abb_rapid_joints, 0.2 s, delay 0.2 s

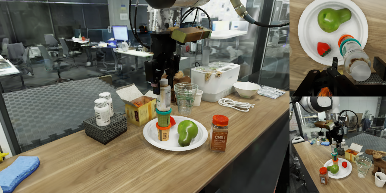R joints 31 20 -34 -109 13 125 -11, 616 -5 181, 0 0 -100, -3 100 0, 60. Camera 289 432 376, 63 -68 -37, -74 -67 -4
MoveAbsJ [31.2,19.9,-34.3,-109.2,12.6,125.4,-11.2], vmax, fine, tool0;
g_MoveTo 60.2;

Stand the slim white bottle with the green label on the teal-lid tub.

MoveAbsJ [33.1,13.4,-35.9,-108.2,8.0,118.7,-8.4], vmax, fine, tool0;
g_MoveTo 60.1;
